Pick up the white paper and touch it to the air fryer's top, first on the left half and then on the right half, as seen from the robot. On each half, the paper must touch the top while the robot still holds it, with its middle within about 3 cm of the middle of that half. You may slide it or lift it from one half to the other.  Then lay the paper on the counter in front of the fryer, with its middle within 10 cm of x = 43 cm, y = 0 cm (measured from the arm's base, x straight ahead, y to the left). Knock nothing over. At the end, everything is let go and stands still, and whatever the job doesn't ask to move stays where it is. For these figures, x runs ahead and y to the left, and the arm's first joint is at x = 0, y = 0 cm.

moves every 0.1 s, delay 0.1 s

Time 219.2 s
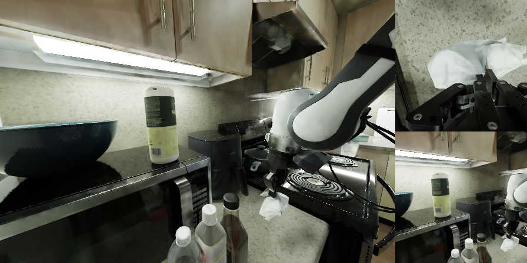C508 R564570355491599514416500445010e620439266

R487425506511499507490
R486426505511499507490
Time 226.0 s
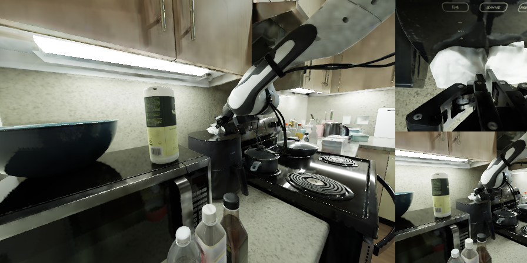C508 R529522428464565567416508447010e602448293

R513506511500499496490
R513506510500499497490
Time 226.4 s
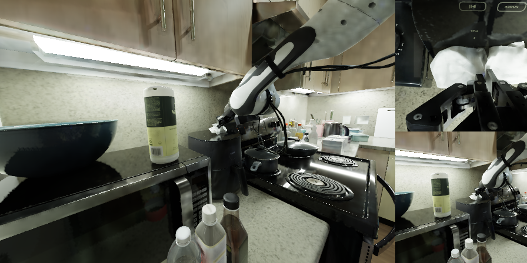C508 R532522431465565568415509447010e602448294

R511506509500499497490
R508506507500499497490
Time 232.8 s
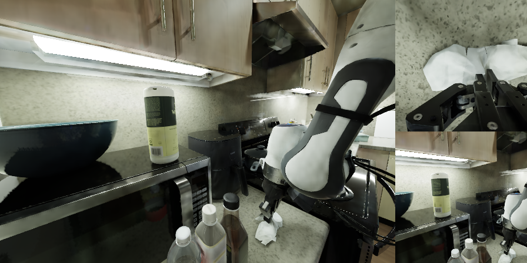C508 R560600352492599511420501440010e602446289

R495495504503502503490
R495495504503503503490
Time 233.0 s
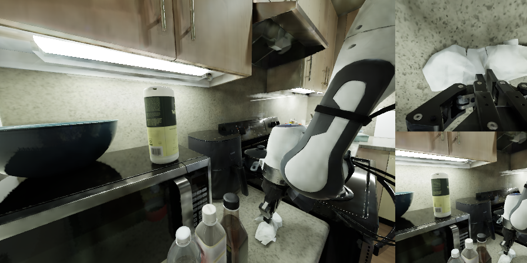C508 R560599353492599512420501440010e602446289

R496496502502502502490
R498497500
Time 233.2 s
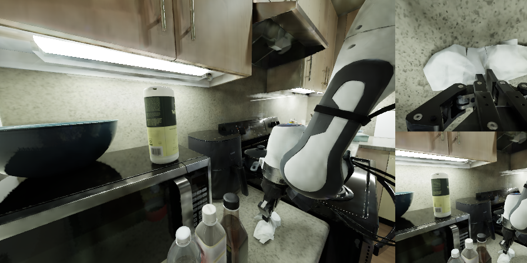C508 R559599354491599513419501441010e602446289

R499498499
hold
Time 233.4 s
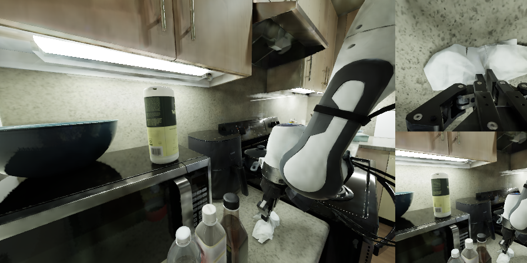C508 R558599354491599514419501441010e601446289

R502499499
R502499499
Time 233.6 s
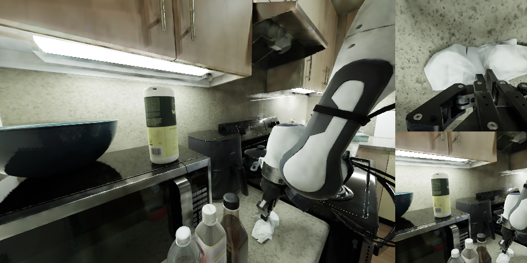C508 R558599354490599514419500441010e601446289

R502499498
R501499498
hold
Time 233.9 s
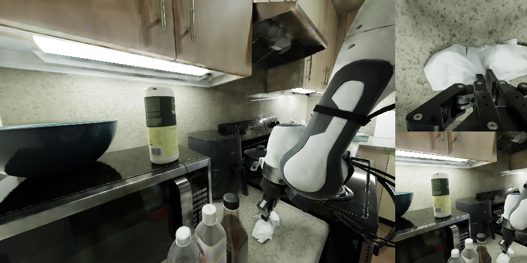C508 R559599353491599514419501442010e601446289

hold
hold
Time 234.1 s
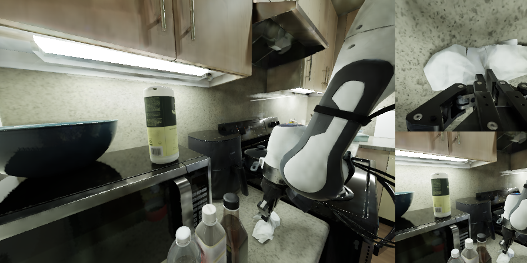C508 R559599353491599514419501441010e601446289

hold
hold
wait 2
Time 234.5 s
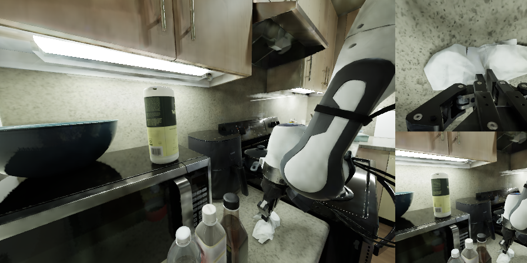C508 R559599353490599514419501441010e602446289

hold
hold
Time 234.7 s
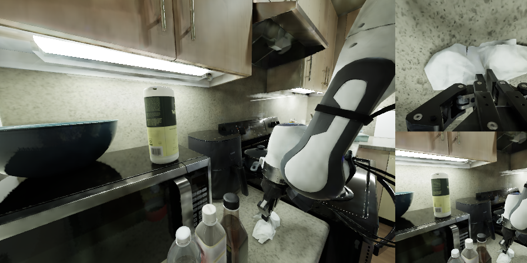C508 R559598353490599514419501441010e602446289

R500500500500501500530
R500501500500501500530
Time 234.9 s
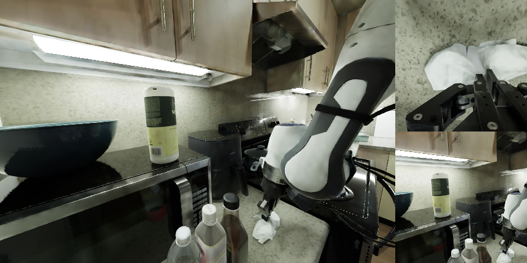C508 R559598353490599514419501441010e602446289

R500501500500501500529
R500500500500500500519
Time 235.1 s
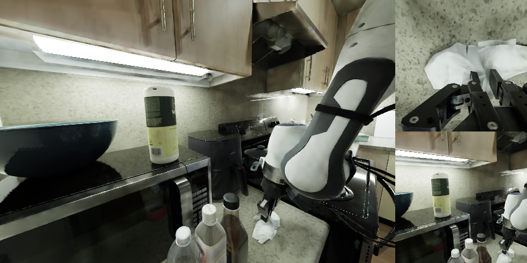C508 R559598353491599514419501442030e602446289

R500500500500500500509
hold
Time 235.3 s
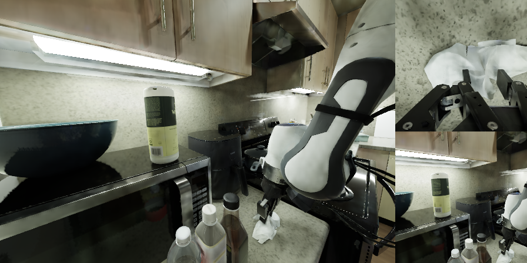C508 R559598353491599514419501442040e602446289

hold
hold
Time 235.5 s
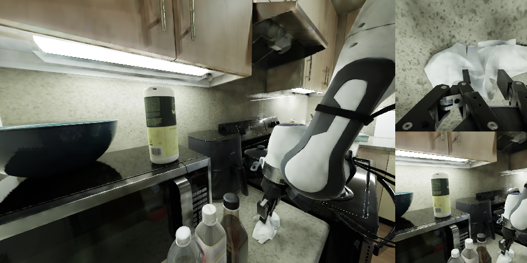C508 R559598353491599514419500442040e602446289

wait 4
R501490499500500500517
R502481498500500500517
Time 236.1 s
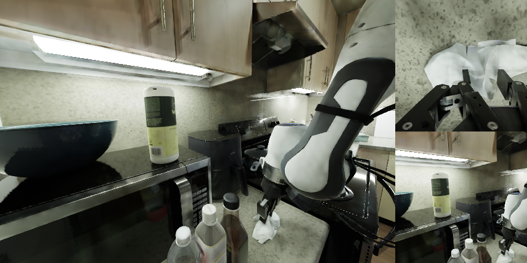C508 R559598353490599514419500442042e602446288

R504462494500500500540
R507446490499500499535
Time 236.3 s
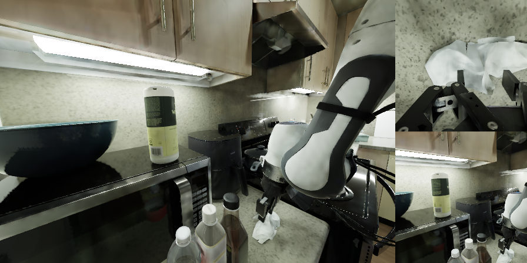C508 R559595354490598515418500442057e604444286

R509434487499500499531
R511428485499499499524
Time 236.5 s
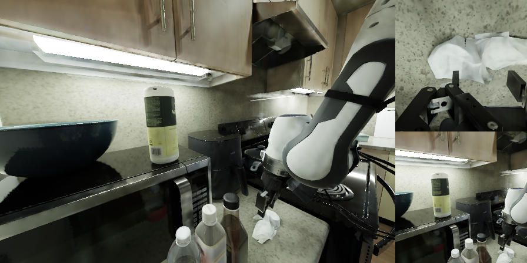C508 R559587353490598515418500443072e608442279

R510447487500499499515
R510468489500499498505
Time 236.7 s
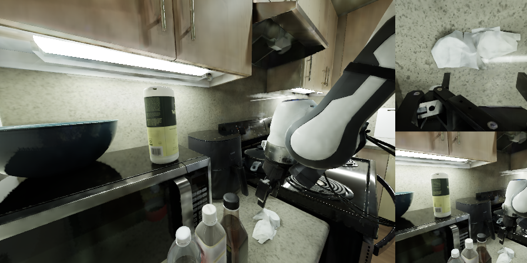C508 R559577352489598515418499443088e614439271

R508488491
R507500494498499497500
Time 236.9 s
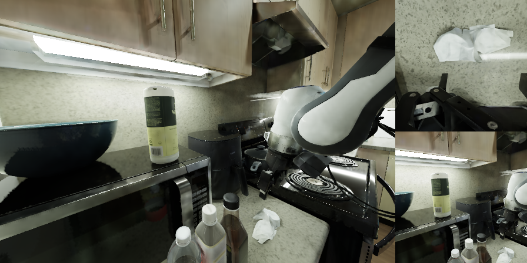C508 R560573351488598516418500443087e617439266

R505503497498499497500
R504503498498499497500
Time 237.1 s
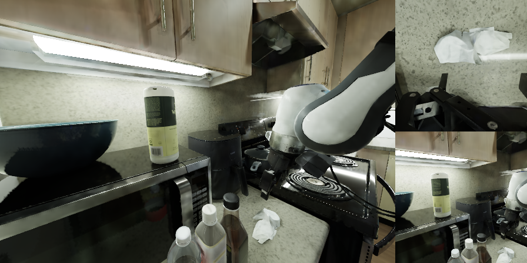C508 R561573350489598515418500442087e618438265

R502501500
hold
